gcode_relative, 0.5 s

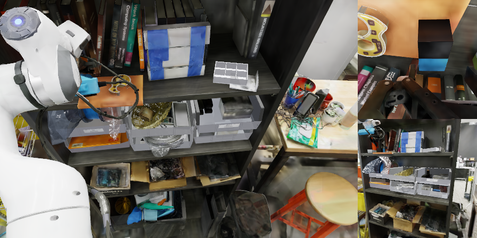R 509 384 574, 55 17 -82, -31 95 -1, 70. Camera -16 3 1053, 63 8 -77, 13 -99 1

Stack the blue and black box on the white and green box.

G91 G1 X6.5 Y-0.6 Z-22.7 A0.6 B-0.6 C0.5 S65.2
